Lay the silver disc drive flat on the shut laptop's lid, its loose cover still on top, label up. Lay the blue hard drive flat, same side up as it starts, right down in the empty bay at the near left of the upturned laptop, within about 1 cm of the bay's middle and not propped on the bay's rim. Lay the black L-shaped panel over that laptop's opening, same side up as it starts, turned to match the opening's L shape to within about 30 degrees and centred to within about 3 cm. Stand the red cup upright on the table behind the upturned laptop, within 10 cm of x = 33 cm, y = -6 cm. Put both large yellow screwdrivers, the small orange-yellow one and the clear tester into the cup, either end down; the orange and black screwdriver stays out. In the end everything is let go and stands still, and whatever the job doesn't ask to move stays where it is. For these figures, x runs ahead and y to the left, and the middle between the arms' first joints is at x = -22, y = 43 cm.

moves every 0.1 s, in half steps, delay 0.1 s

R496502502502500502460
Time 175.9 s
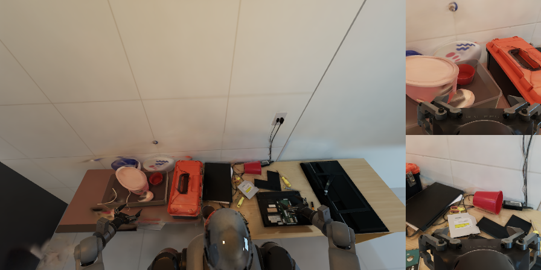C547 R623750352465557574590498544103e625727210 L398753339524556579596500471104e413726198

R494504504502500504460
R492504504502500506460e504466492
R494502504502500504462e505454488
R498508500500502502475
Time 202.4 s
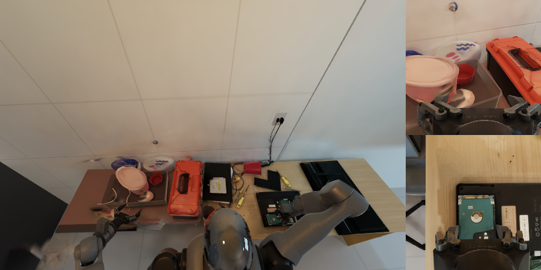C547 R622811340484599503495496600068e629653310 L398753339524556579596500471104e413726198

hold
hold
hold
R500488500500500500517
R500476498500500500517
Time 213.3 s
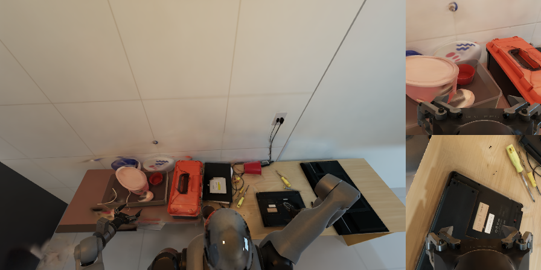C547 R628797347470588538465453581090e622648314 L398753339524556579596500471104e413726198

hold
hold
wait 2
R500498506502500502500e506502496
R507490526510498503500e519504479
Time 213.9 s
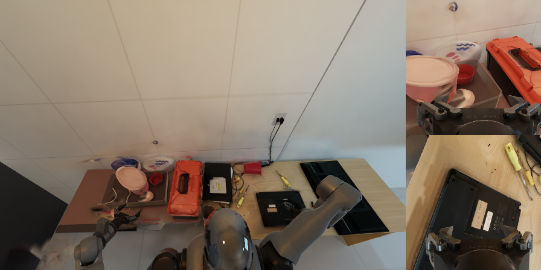C547 R628797348469587538466452581090e624649311 L398753339524556579596500471104e413726198

R521480549520494505500e538510456
R536468572530492506500e557520435
R547458588538492506500e568534418
R555450595544492506500e575550406
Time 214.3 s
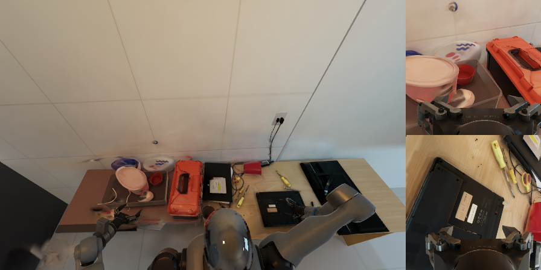C547 R633791360463576553464436568090e634654300 L398753339524556579596500471104e413726198

R557448595548490508500e577574402
R557452595550490507500e575598406
R555458593552490505500e568622416
R545466590552490505500e557640433
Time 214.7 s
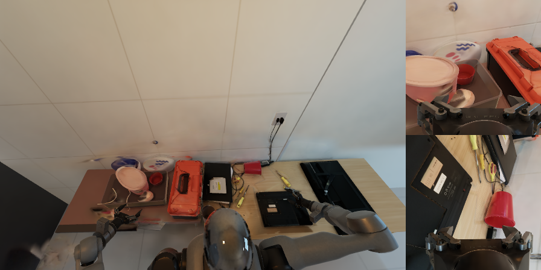C547 R642782377453551571464415538090e648673283 L398753339524556579596500471104e413726198

R533478588548490506500e542656454
R515488589544490506500e525664481
R497494594542492508500e506662508
R477500597538490508500e490654535
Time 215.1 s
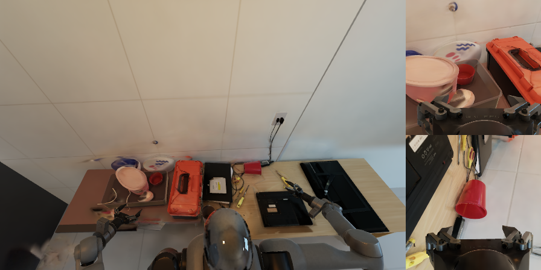C547 R643781392444527579466406509090e654700276 L398753339524556579596500471104e413726198

R461506596532490506500e477640553
R449500597528490505500e465618566
R440500589522490505500e460596572
R440494581518490505500e458574572
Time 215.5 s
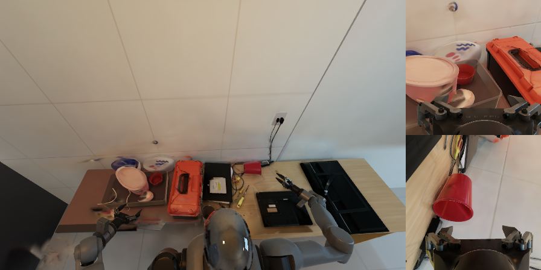C547 R630783412435505576472405483090e649729288 L398753339524556579596500471104e413726198

R445494567514490503500e461554566
R458494550510494501500e468536550
R480496531e481518527
R497498512e493506510
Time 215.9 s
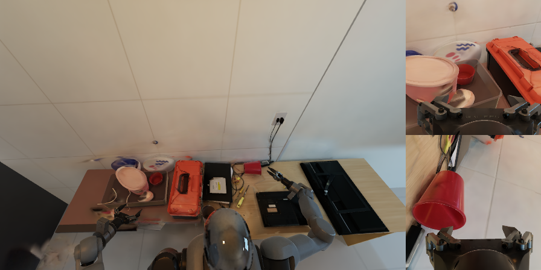C547 R619782423431498572475407474090e643738298 L398753339524556579596500471104e413726198

R504500504
R504502500
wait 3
R481518523e487512517
R437544563500504498500e464532546
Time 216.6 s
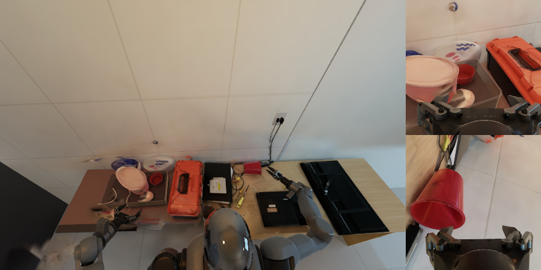C547 R619783425432499573475407474090e641740301 L398753339524556579596500471104e413726198

R418546574500506496500e458534550
R450522539e477516527
R495498510
R504498502
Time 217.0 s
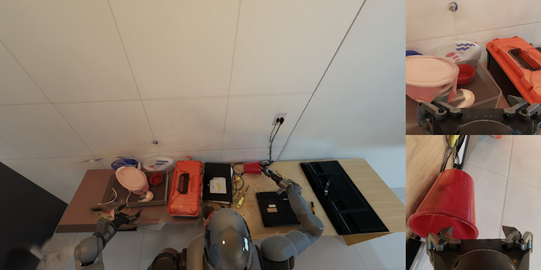C547 R608789434433500574472407475090e636744306 L398753339524556579596500471104e413726198

hold
hold
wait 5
R500500500500500500460
R500500500500500500460
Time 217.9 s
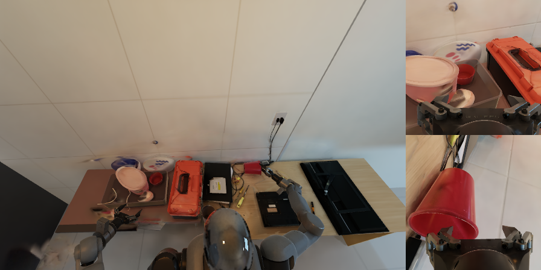C547 R609789434433500575472407475080e636744306 L398753339524556579596500471104e413726198

R500500500500500500460
R500500500500500500460
R500500500500500500460
R500500500500500500464
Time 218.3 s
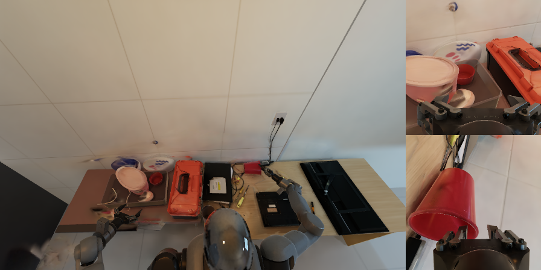C547 R609789434433500575472407475020e636744306 L398753339524556579596500471104e413726198

R500500500500500500480
R500500500500500502492
R500498500500500502492
R498500500500500500492
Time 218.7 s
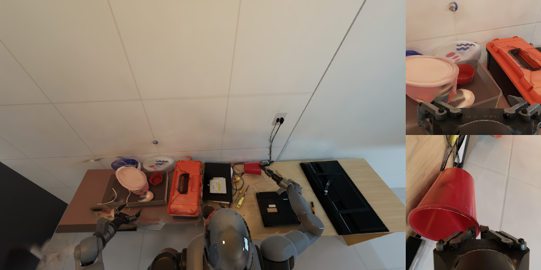C547 R609789434434500575473407475008e637743306 L398753339524556579596500471104e413726198

R496488500
R498476500
R500468500
R498468498
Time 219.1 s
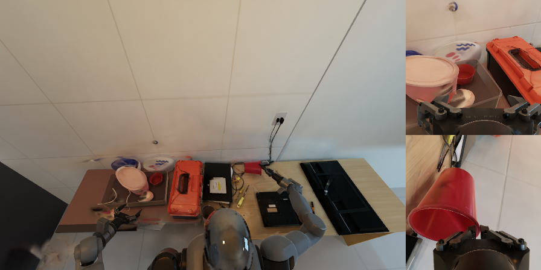C547 R609785434434500575472407475008e638742305 L398753339524556579596500471104e413726198

R496478498
R498482496505492488492
R498484494509486474492
R508472498512486469492
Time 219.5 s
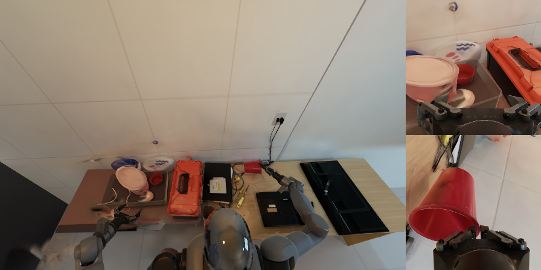C547 R608782433430504571465411471008e640738304 L398753339524556579596500471104e413726198

R510474495512488467492
R506478494512486467492e514458507
R503476490512486469492e514458507
R503474490512486469492
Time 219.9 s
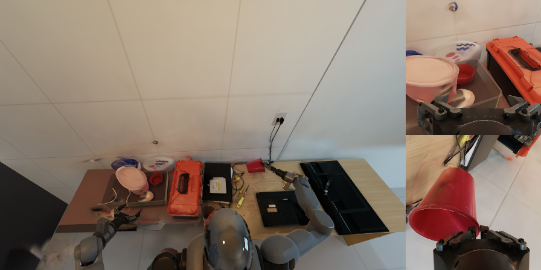C547 R609778432425515565449424459008e643731306 L398753339524556579596500471104e413726198

R503476488512484469492
R500482494509490484492
R498490500
R498502498
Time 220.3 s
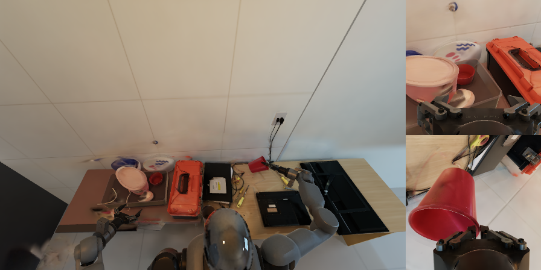C547 R610774430424522561443434451008e644727306 L398753339524556579596500471104e413726198

hold
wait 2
R500502496500498496492e502496496
R497506486503492486492e508488492
R495506474511486471492e511478487
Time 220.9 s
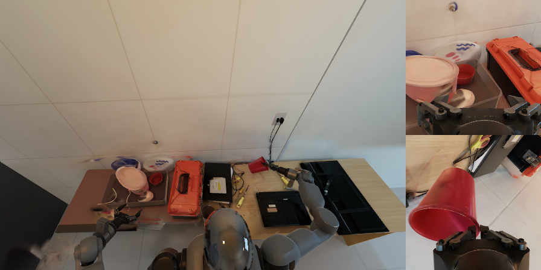C547 R610776429423525559441437449008e645725305 L398753339524556579596500471104e413726198

R494506464514480461492e517470479
R496510454518472453492e519464477
R499512446519468447492e519460473
R509514439521464445492e520458467
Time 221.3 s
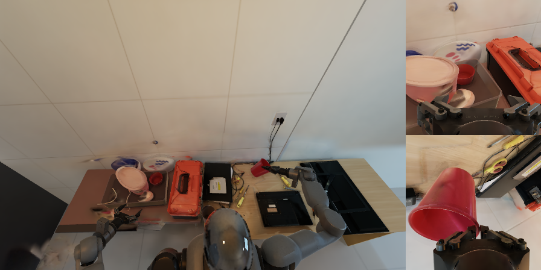C547 R611780419425545549435466432008e648719301 L398753339524556579596500471104e413726198

R517514437521462445492e518460465
R521514439517464449492e516464465
R523510445516466455492e514470465
R522508453514470461492e510476469
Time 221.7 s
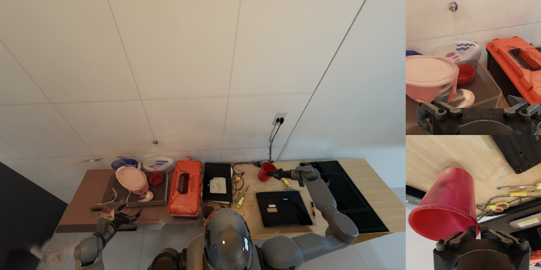C547 R617784407436566538449500414008e652712294 L398753339524556579596500471104e413726198

R518506463511478471492e509480476
R511502477505486484492e505488484
R504500492502494494492e502496496
hold
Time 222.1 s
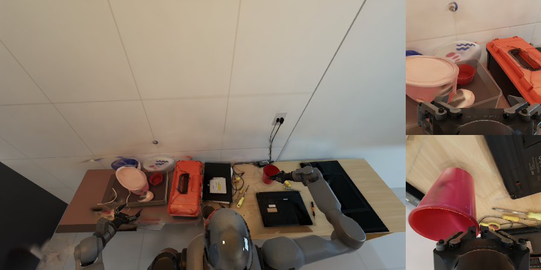C547 R620785402441573535459510409008e653709290 L398753339524556579596500471104e413726198

hold
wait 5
R500514500e500500502
R500538500e498498508
R500546498e497500512
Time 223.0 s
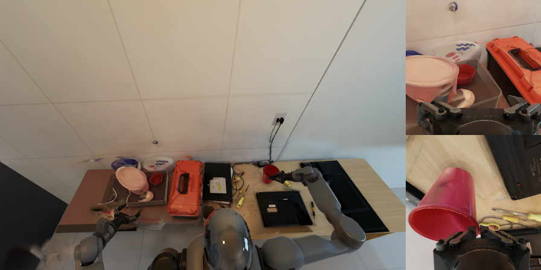C547 R620786402441573535459511409008e653709291 L398753339524556579596500471104e413726198

R502526500e498500508
R502504502
R500498504
hold
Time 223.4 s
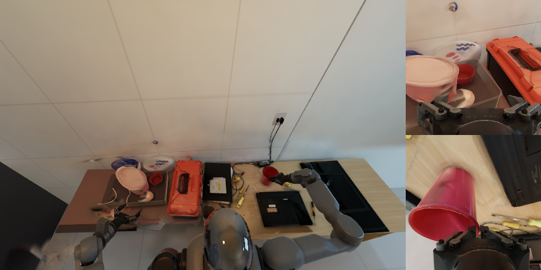C547 R620791402441573535459510409008e653708292 L398753339524556579596500471104e413726198

hold
R504488500500500500533
R508478498500500500533
R512472495500500500527
R510472494500500498509
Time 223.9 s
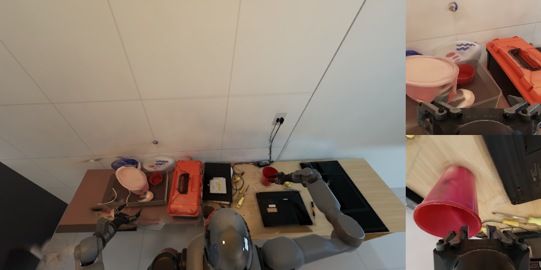C547 R621788401441573535459510409035e653708291 L398753339524556579596500471104e413726198

R504484496
R500482498500502500500
R500478496
R500468498500504502500
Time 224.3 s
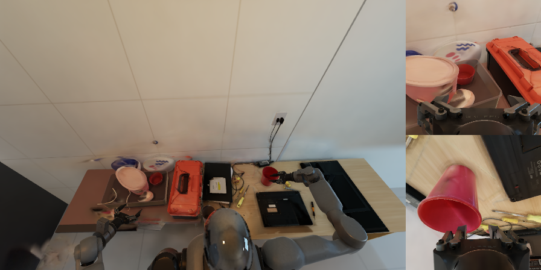C547 R622783401442573535458510410040e653707289 L398753339524556579596500471104e413726198

R498468500
R498470498500504500500
R498470500
R500470500500504500500
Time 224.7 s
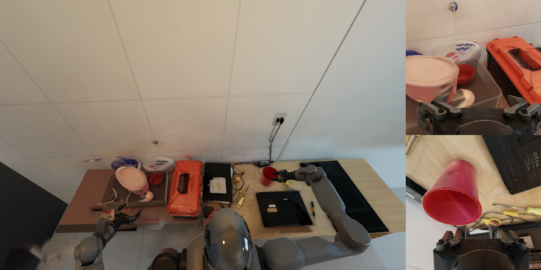C547 R622777401443573537455510411040e654705287 L398753339524556579596500471104e413726198

R500476498
R500476498
R498474498498502502500
R498468500500504502500
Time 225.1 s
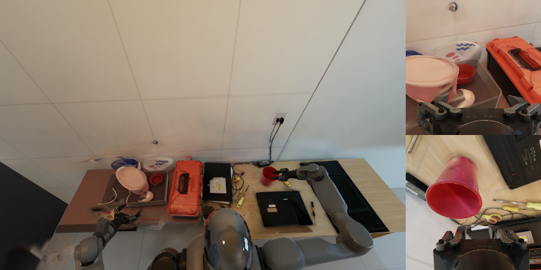C547 R622773401443573538454509412040e654705286 L398753339524556579596500471104e413726198

R500468498500504500500
R498470498500504500500
R498470500
R500470498500504500500
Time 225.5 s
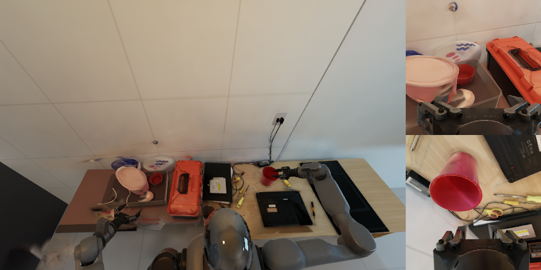C547 R622766401444573539451509413040e654704284 L398753339524556579596500471104e413726198

R500476500
R500488498
hold
hold
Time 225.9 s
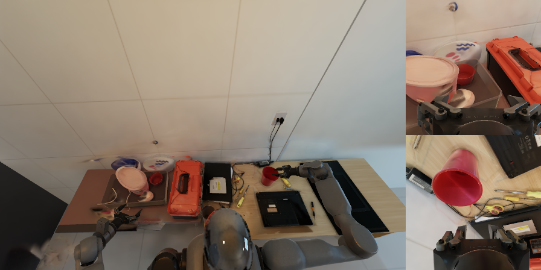C547 R622763401444572540450509414040e654704284 L398753339524556579596500471104e413726198

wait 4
R488510503500496500500e499502512
R456540510500482498500e494508538
R411578515498462494500e484514577
R376606510495444490500e472516610
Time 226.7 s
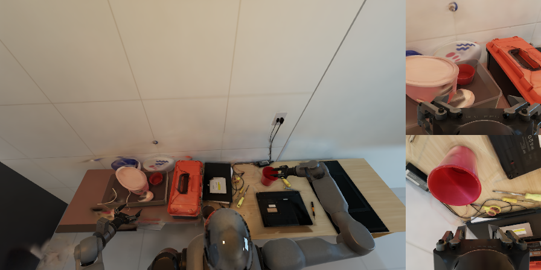C547 R613770402441574532462510408040e652705292 L398753339524556579596500471104e413726198

R360618501497432486500e458512628
R363622487499424482500e443504635
R379618474499418478500e427494636
R406604467499418474500e416486630
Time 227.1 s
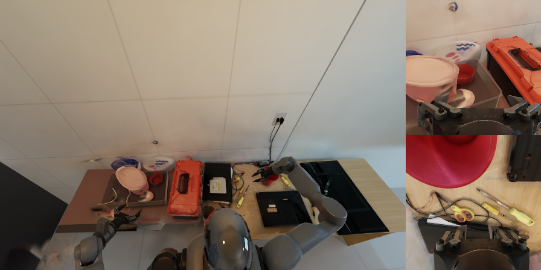C547 R588792401440580502511511401040e644706314 L398753339524556579596500471104e413726198

R438582469499424474500e414478613
R469560476499434476500e418476590
R493540486499450478500e433480565
R502522494499470486500e458486538
